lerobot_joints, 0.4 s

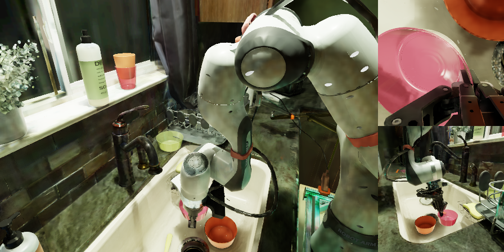R joints 23 39 -23 -135 -74 180 56, 444 12 -165, 14 -24 -96, -38 88 -28, 4. Camera 180 533 521, 42 -79 -45, -88 -47 0
{"j1.pos": 23.3, "j2.pos": 39.2, "j3.pos": -23.3, "j4.pos": -135.4, "j5.pos": -74.4, "j6.pos": 179.5, "j7.pos": 56.2, "grip.pos": 4}

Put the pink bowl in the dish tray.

{"j1.pos": 25.3, "j2.pos": 37.5, "j3.pos": -25.1, "j4.pos": -137.6, "j5.pos": -77.9, "j6.pos": 179.9, "j7.pos": 59.7, "grip.pos": 0}
